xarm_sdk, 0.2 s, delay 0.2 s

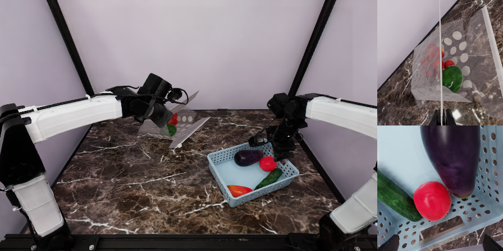R 301 -319 124, 17 0 -99, 99 -1 17, 86. L 391 112 237, 74 -14 -66, -54 -71 -45, 1. Camera -180 8 658, 77 1 -64, 0 -100 -1
right.set_servo_cartesian([301.1, -318.6, 124.1, 170.3, 0.0, 89.7])
right.set_gripper_position(769)
left.set_servo_cartesian([391.4, 111.9, 236.5, -145.7, -36.9, -59.4])
left.set_gripper_position(13)

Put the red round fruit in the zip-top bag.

right.set_servo_cartesian([293.9, -319.4, 92.2, 163.2, 0.2, 82.3])
right.set_gripper_position(718)
left.set_servo_cartesian([392.5, 113.9, 237.2, -145.3, -36.9, -59.5])
left.set_gripper_position(0)
